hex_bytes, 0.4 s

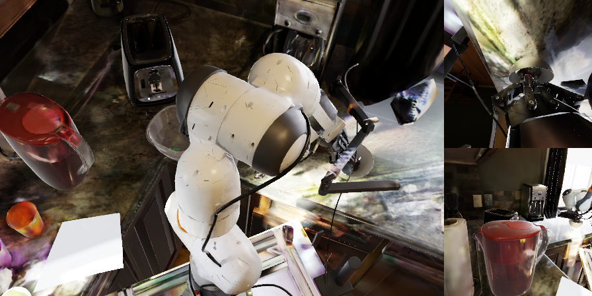R 364 1075 651, 61 77 -19, 25 4 97, 9. Camera 1145, 0 84 54, 100 0 0

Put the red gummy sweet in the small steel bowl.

7FD7FF8F37F97F080BFFF
